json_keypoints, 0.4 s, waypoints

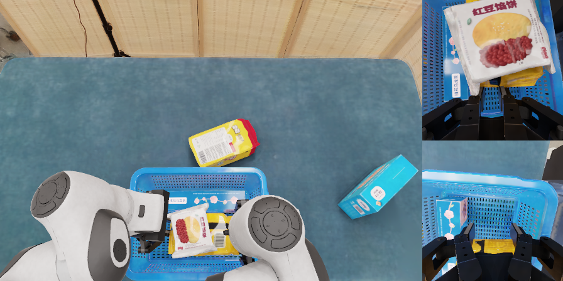R 300 -64 137, 4 4 -100, -98 -18 -5, 51. L 302 112 133, 1 -37 -93, -100 -5 0, 20. Camera 230 0 860, 38 4 -93, 10 -99 0
{"right": {"points": [294.6, -68.9, 256.6, 334.3, -57.8, 138.4, 264.8, -70.4, 135.1]}, "left": {"points": [300.5, 156.0, 244.8, 282.2, 111.1, 133.2, 322.2, 113.0, 133.0]}}

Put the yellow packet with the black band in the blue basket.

{"right": {"points": [295.7, -62.7, 185.7, 336.0, -50.6, 67.8, 266.4, -63.5, 64.0]}, "left": {"points": [302.2, 152.0, 176.4, 283.9, 106.4, 65.1, 323.7, 108.3, 65.0]}}
